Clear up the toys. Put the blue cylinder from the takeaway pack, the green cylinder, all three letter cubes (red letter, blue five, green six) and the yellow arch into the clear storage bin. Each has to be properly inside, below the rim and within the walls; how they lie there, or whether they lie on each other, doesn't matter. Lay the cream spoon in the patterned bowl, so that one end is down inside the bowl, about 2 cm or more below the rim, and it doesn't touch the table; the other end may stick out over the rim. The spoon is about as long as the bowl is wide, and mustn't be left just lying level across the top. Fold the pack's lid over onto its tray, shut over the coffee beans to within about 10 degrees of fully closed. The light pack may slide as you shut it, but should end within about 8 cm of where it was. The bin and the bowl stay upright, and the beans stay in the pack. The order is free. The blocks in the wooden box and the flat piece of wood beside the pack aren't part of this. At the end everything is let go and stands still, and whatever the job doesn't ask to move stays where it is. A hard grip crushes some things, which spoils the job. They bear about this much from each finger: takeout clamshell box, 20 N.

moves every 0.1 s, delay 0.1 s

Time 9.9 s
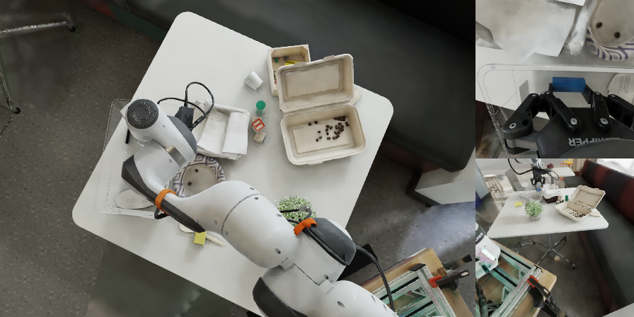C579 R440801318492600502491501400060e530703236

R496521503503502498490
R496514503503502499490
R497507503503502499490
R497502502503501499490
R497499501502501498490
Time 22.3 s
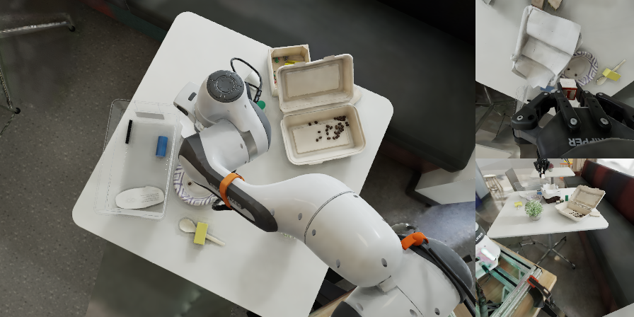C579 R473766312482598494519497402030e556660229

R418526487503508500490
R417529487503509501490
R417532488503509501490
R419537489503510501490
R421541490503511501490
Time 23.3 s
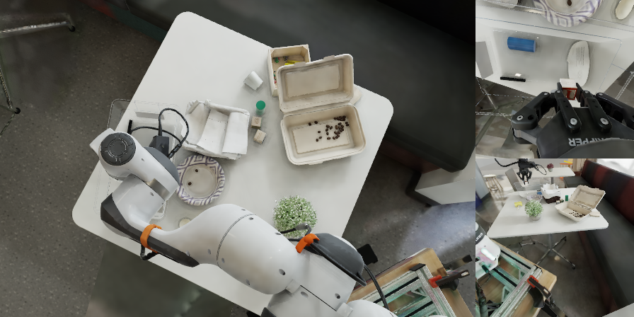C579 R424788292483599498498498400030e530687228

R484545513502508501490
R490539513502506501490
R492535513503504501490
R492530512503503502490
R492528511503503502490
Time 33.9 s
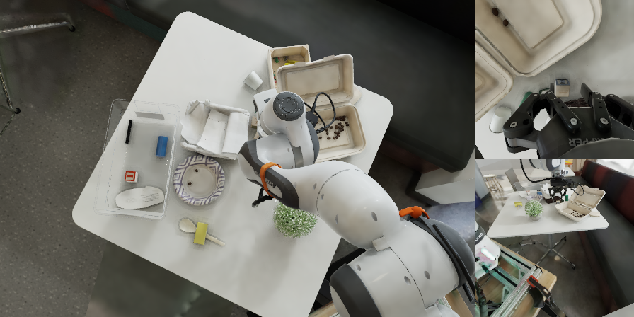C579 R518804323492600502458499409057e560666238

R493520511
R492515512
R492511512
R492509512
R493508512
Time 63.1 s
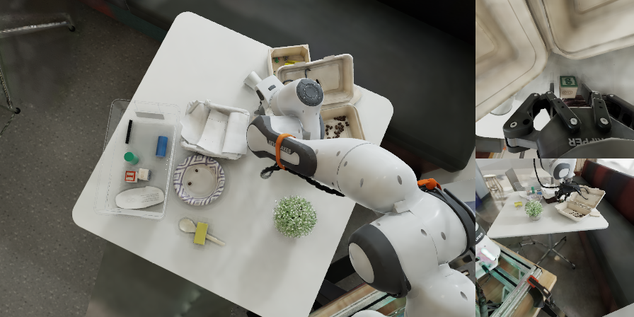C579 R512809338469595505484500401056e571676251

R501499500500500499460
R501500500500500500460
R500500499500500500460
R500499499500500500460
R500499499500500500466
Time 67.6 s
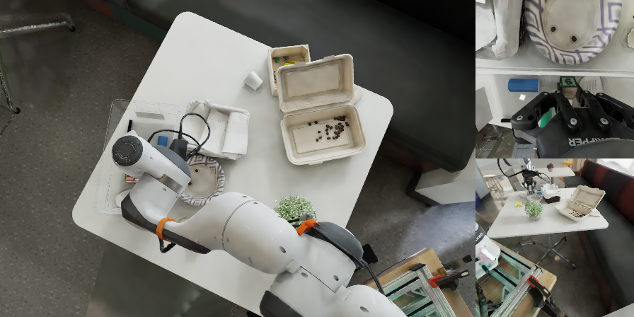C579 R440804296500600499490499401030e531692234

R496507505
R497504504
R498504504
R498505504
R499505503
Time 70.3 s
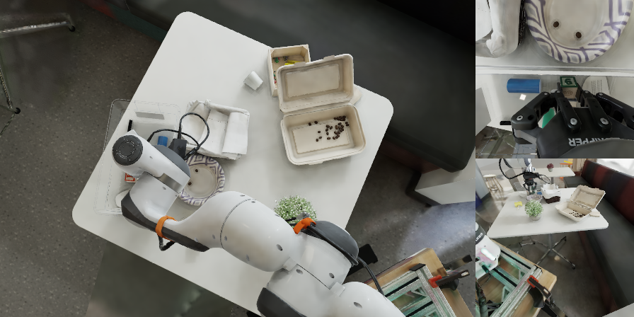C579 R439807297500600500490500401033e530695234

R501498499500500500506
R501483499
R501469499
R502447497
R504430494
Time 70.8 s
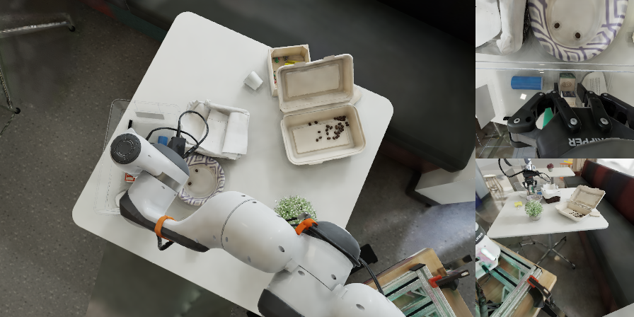C579 R439802298500600500490500401042e531692233

R508428487499501500500
R512432481
R518452471498502500500
R522469465498503501500
R530487454498504501500
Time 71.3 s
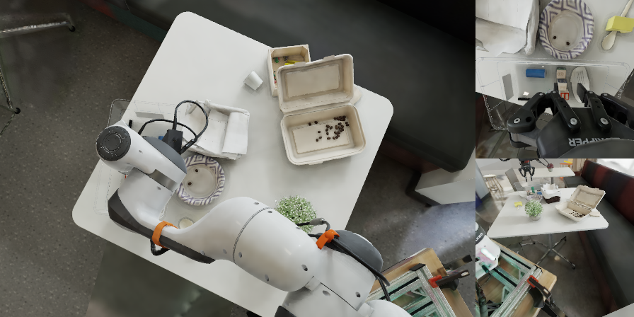C579 R442777295501600502490502400042e537677229

R535497446498505502500
R542505437498505503500
R548507429499505503500
R552514426499505503500
R553519426500505504500
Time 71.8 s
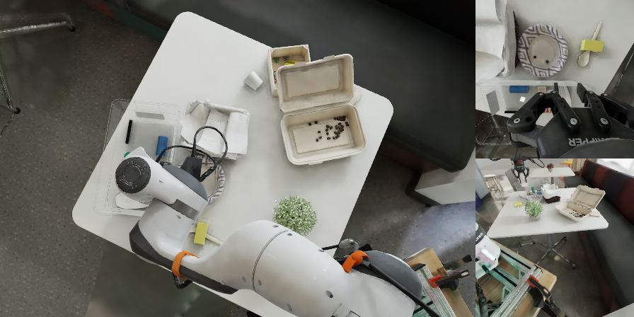C579 R455777277503600500488500401042e546662220

R546529435500505504500
R539537445501505504500
R525540461501505504500
R514541474501505504500
R503537487501504504500
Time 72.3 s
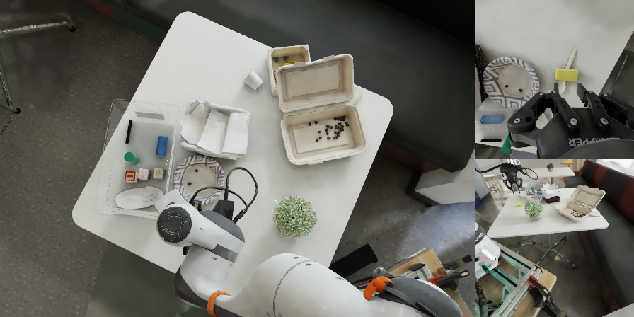C579 R472789256503600499486499401042e553652212

R496534496501504504500
R491524502502503503500
R489516505502503503500
R488508505502503503500
R487504505502502503500
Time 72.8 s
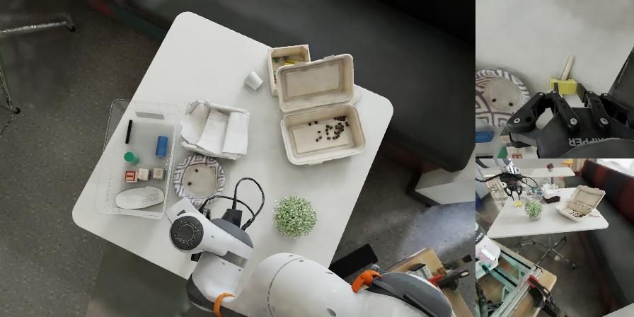C579 R476799252503600498484499401042e551654214

R487502505502502503500
R487502505502502503500
R489503504501502503500
R492503503
R494503503
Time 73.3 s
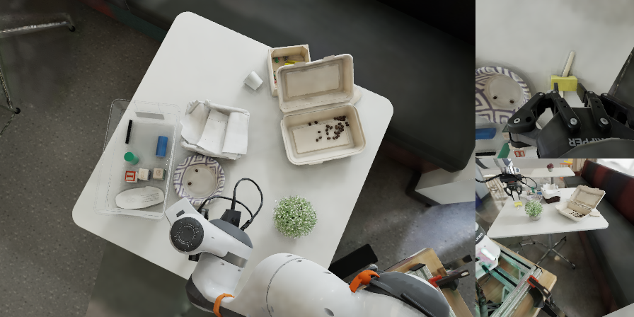C579 R473799253500600500482500402042e550655214

R497502502
R498501501
hold
hold
hold
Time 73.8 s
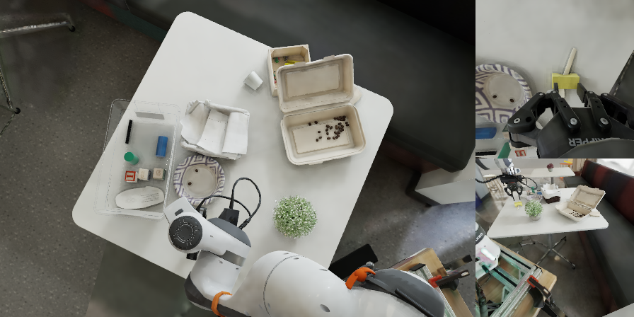C579 R472800254500600500482500402042e549656215

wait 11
R501499499500500500539
R501498499500500500539
R501507499500500500536
R500516499500500500527
R500522499500500500518
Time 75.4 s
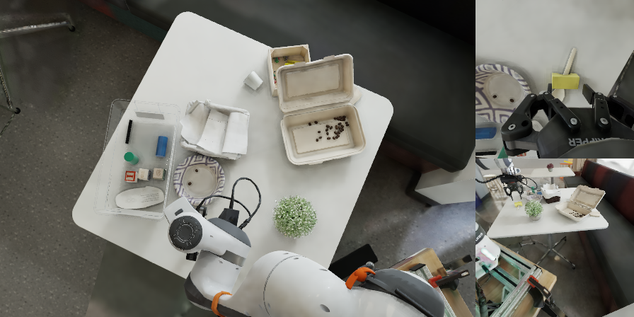C579 R472800254500600500482500402068e549656215

R499527500500500500508
R499527501
R498524502
R497517503
R496511504
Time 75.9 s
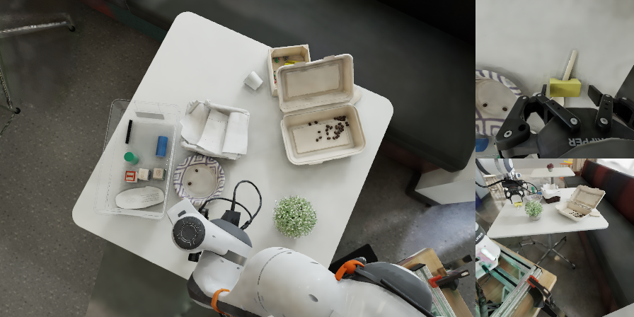C579 R473807252500600498481498402081e547659217

R496506505
R496504505
R497504504
R498504503
R499503501
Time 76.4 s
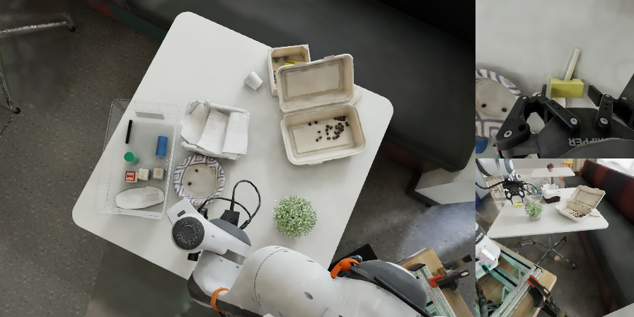C579 R472809253500600499482499402081e545660218

hold
hold
hold
hold
hold
R500499500500500500460
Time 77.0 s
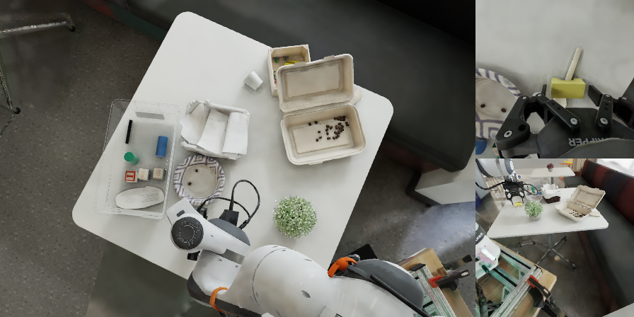C579 R472810254500600500482500402081e545661218

R501499500500500500460
R501499500500500500460
R501499500500500500460
R501499500500500500460
R501500500500500500460
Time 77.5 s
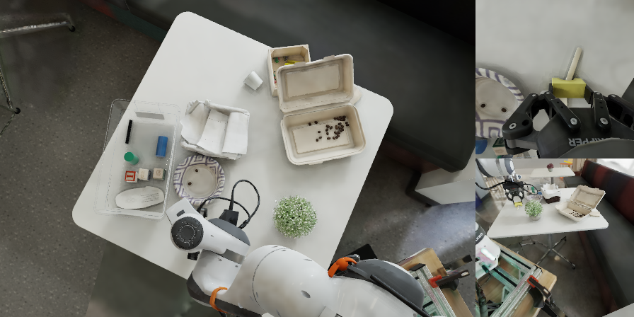C579 R472809254500600500482500402060e545661218

R501483500500500500460
R501467500
R498443505500499502490
R497424507500498503490
R492417517499498504490
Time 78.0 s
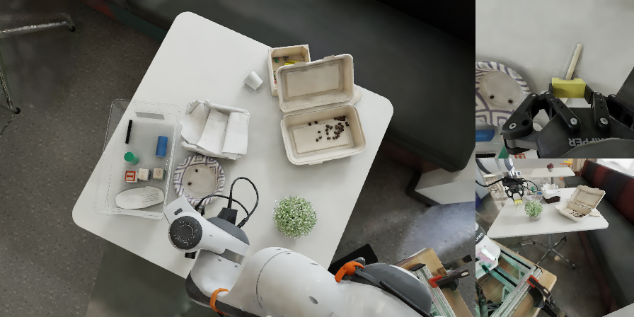C579 R470802256498600502482501402060e547658216

R488418525499497505490
R480432539498497505490
R472447549497496505490
R464467558497496505490
R456481564496496504490
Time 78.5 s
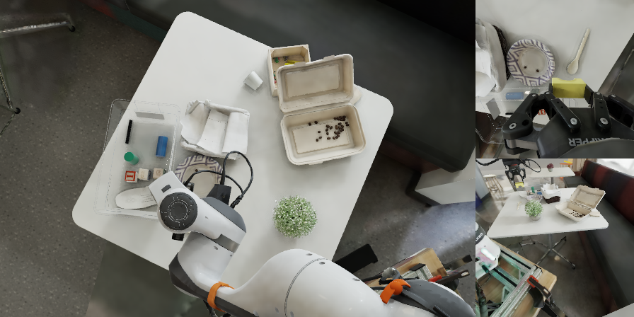C579 R463774270490599506483504402060e556651213

R450494568496496504490
R446502571495496504490
R444510573495496505490
R444515575495496505490
R446525571496496506490
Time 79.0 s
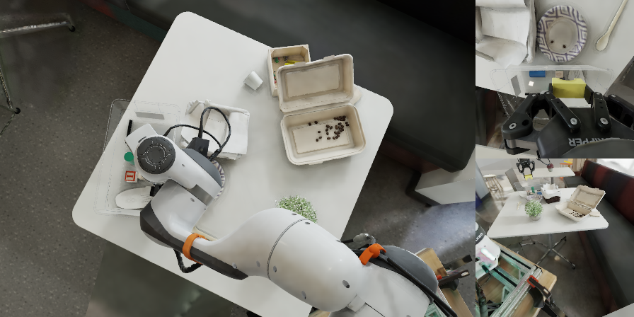C579 R448769296485599507485504401060e548664225

R449534566496496507490
R457546553496496508490
R464554542496495508490
R475557526496496507490
R482555515496496506490
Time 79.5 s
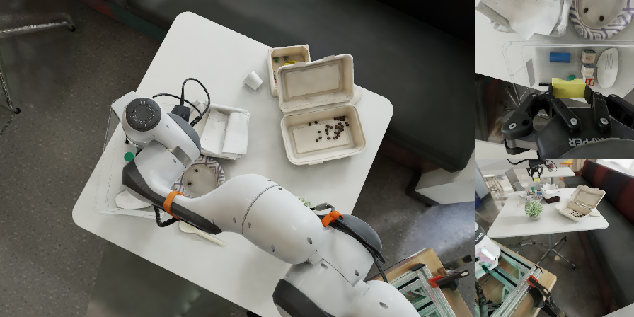C579 R434782317480598506487504401060e537689238

R487547508497497506490
R488540505497498506490
R491533503497498505490
R492528502497498505490
R492524502498498505490
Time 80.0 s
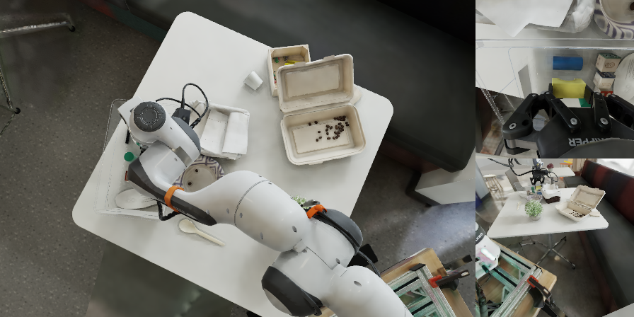C579 R432800319478597505488503401060e534704241

R493522501498498504490
R493515501498498504490
R493508501498498504490
R493503501498498504490
R494500500498499504490
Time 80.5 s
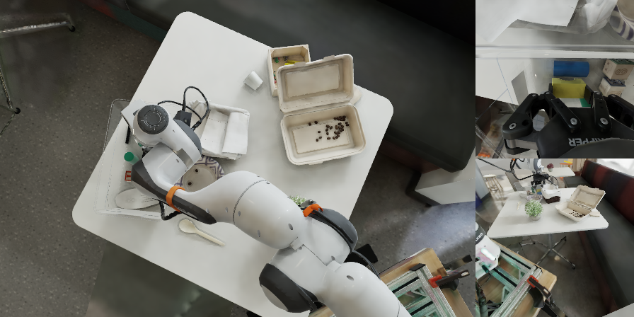C579 R432807320478597505489503401060e533709242

R494500499498499504490
R495501499497499503490
R496502499498499503490
R498502500
hold
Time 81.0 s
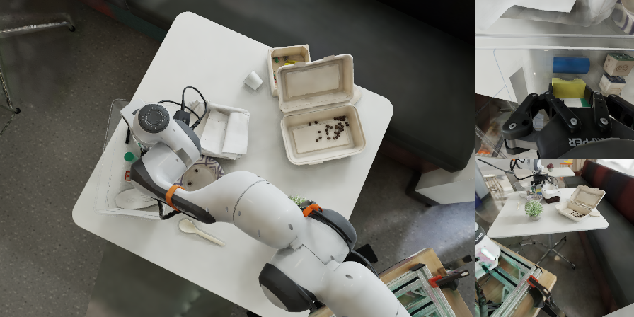C579 R430807319475597504489501401060e533710242

hold
hold
hold
hold
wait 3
R501499500500500499514
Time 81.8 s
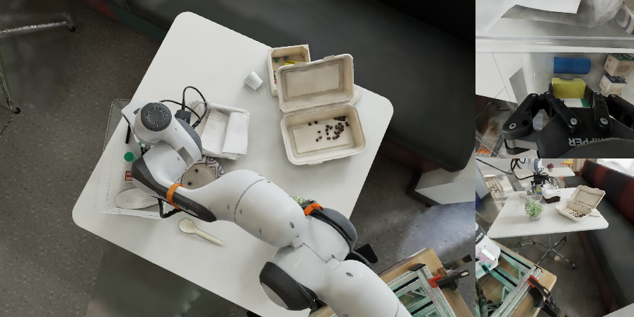C579 R430807320474597503490500401060e534710242

R501499500500500499513
R501499500500500499513
R501499499500500499507
R502484499
R503469499
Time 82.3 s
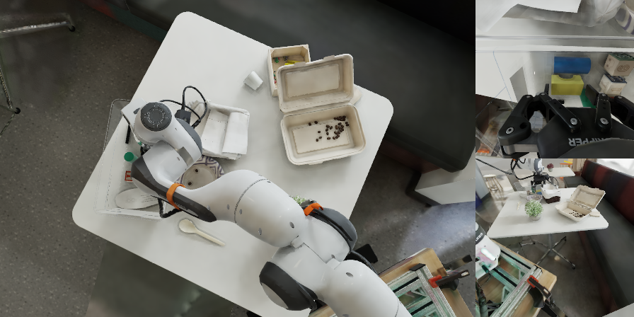C579 R430806320474596503490501401073e534709242

R508450493499502499500
R514437486498504498500
R527435468497506496500
R539438454496508495500
R552449436496508494500
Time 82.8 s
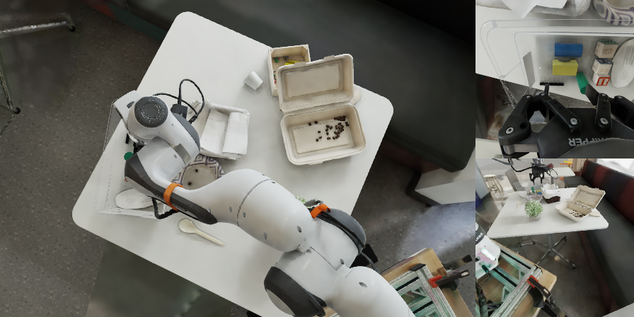C579 R429789319472596506487502401073e536697240

R561459426497509495500
R569473416497509494500
R579490404496508493500
R585508396495508492500
R587517394495509492500
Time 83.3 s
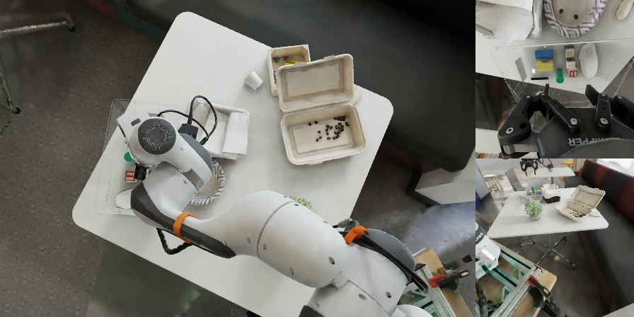C579 R438769301473596508479502402073e546668229

R585523396496510493500
R579518405498511495500
R568518418500512497500
R560522428500512497500
R550533443501512498500
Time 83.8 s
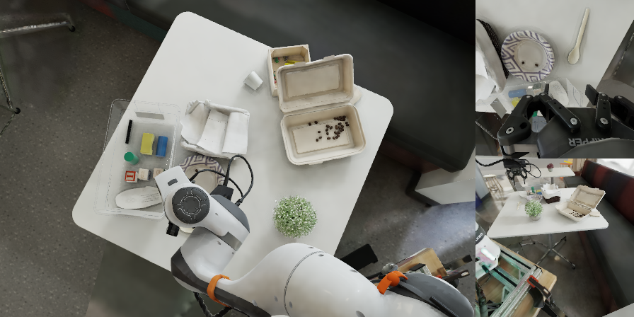C579 R461778268480598505470498405073e556651214

R541543457501511498500
R530546473501509498500
R521546484501508498500
R512541493501507499500
R507538498502506499500
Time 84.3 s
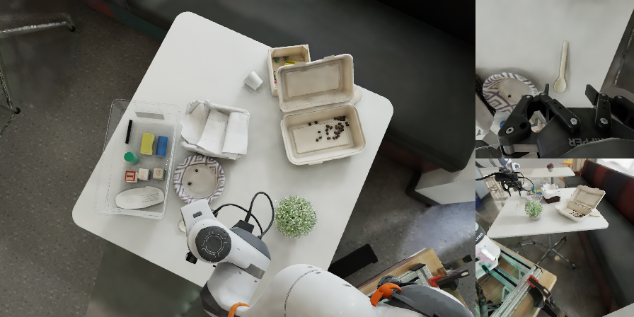C579 R472794253484599506460498409073e556650210

R504526500502504500500
R503514501
R501505501
R501499502
R501498502
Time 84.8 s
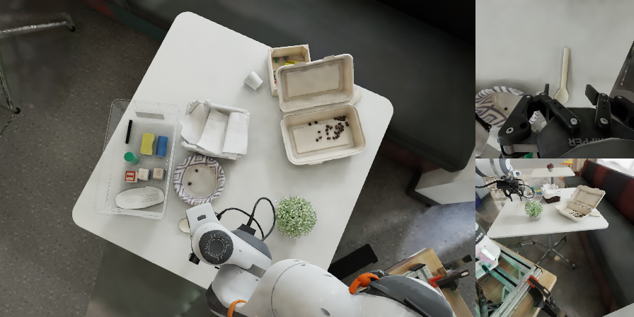C579 R474802253484599506457499410073e551654213

R501498501
R501499501
hold
R502499500
R502499499
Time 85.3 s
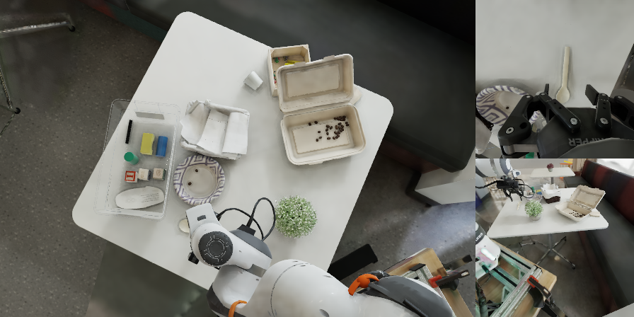C579 R473802253484598508456500410073e551654213

R502499499
R502499499
R502499499
R502499499
R502499499
R502499499
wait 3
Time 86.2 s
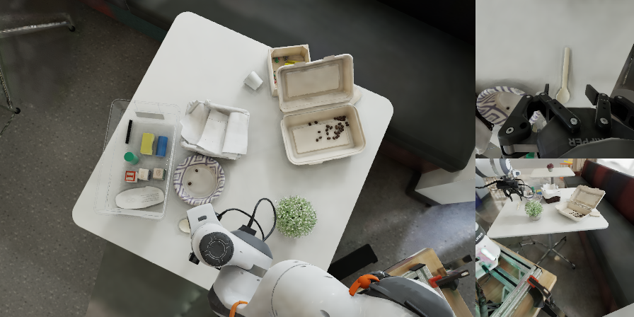C579 R474802253484598508456500410073e551654212

hold
hold
hold
R499508500499499500460
R498516500499498500460
R497522501500498500462
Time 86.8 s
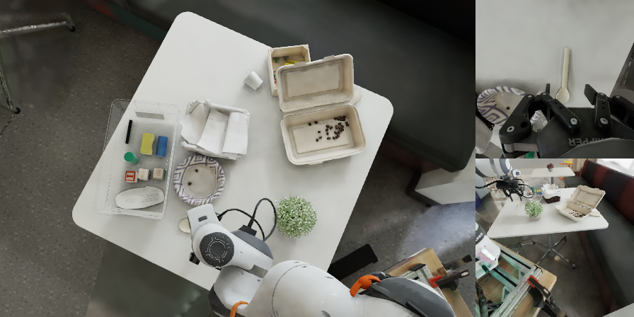C579 R474802253484598508456500410065e551654212

R495526502500498500472
R494527503500498500481
R493525503500499499491
R491519504
R491513504
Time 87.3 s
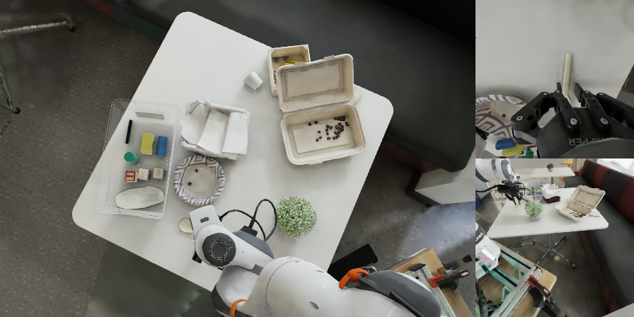C579 R475808252484598508457500410032e548656214

R491509504
R492507504
R493507504
R493507504
R494507503
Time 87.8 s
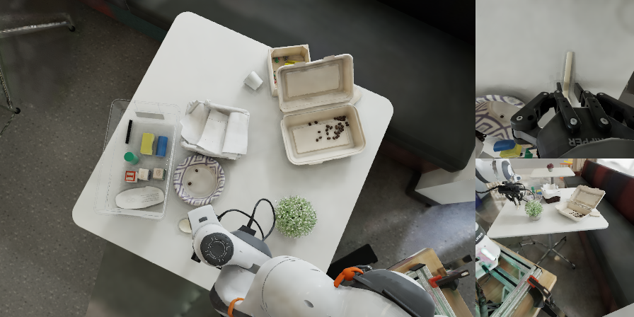C579 R474809253485599508457500410032e546658215

R495505502
R497503501
hold
hold
R501498499
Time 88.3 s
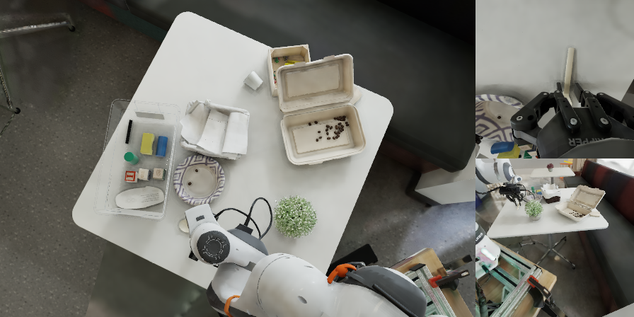C579 R472811253485599508457500410032e545660216

R502498499
R502498499
R502498499
R502498499
R502498499
R502498499
R502498499
R502498499
R502498499
R502499499
R502499499
R502499499
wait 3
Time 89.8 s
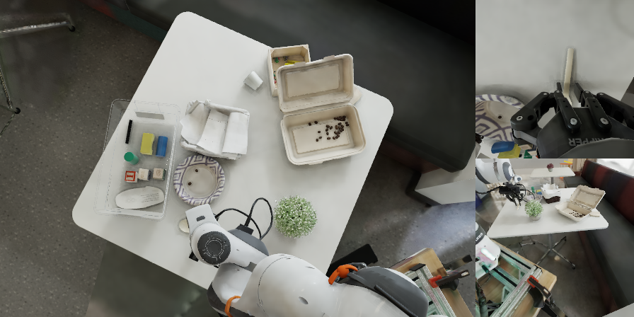C579 R473810253485599508457500410032e545659215

hold
hold
R500501500499500500468
R500501500499500500468
R500501500499500500471
R500501500499500500481
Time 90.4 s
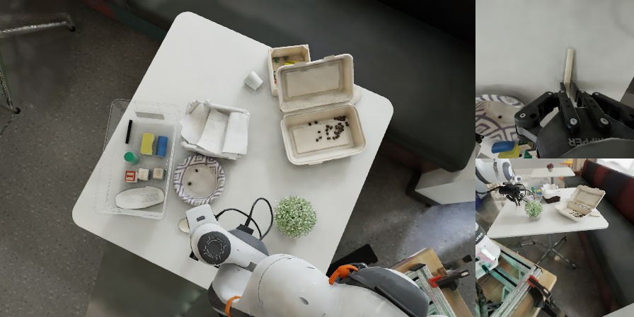C579 R473810253485599508457500410014e545659215

R500501500499500500490
R500501500499500500491
R499501500499499500492
R499501499500499500492
hold
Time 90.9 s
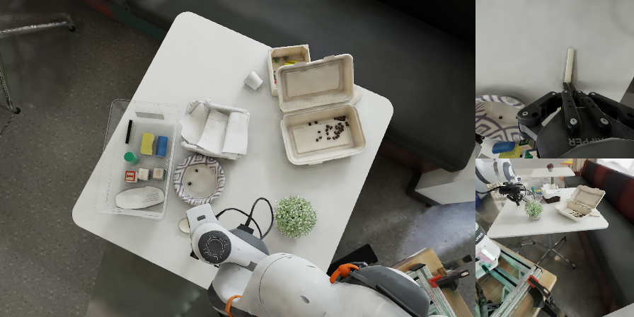C579 R473810253485599507457500410008e545659216

hold
hold
R499487500499500499492
R499473501499501499492
R500460508497505496492
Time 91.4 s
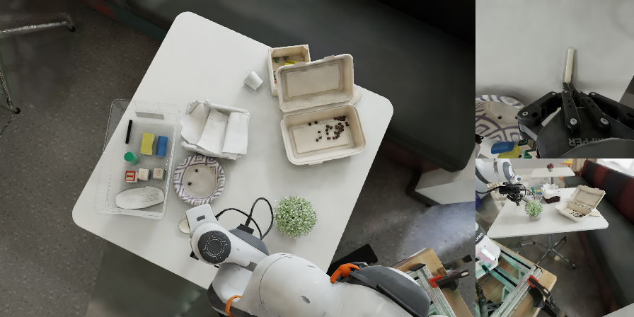C579 R473810253485599507457500410008e546658216

R501451515495509493492
R503452529493512491492
R503457541492514490492
R503470553492514490492
R502481562492514491492
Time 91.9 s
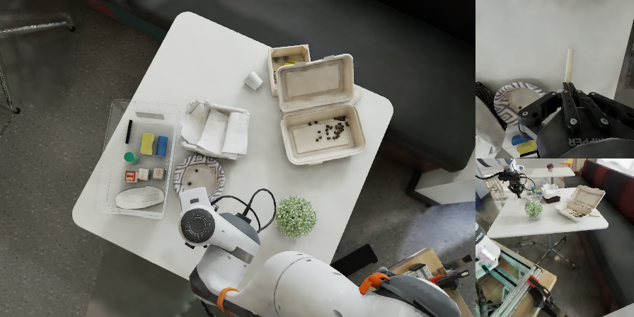C579 R475794261497600501448499415008e552653214

R500495562492513491492
R498507560492512492492
R495520549492511492492
R492529540493511492492
R490534527494509493492
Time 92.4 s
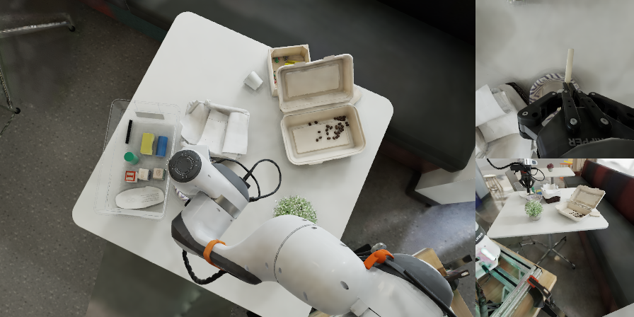C579 R479790281509599492435499424008e551659222

R489535518495509494492
R489533511497507496492
R490529508499505497492
R492524506500504499492
R494520505500504499492
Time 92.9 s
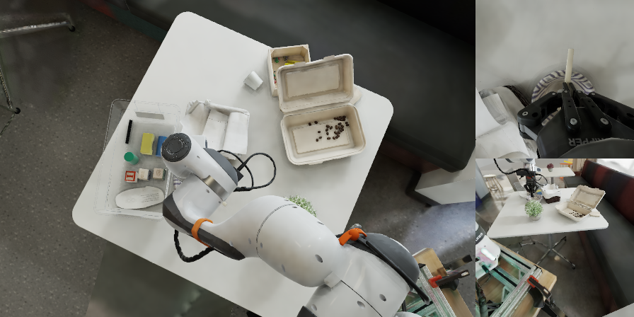C579 R478800285514598485431499427008e544669229

R494514505501504500492
R494509505501504500492
R493506506502503500492
R493505506502503500492
R494505505502503500492
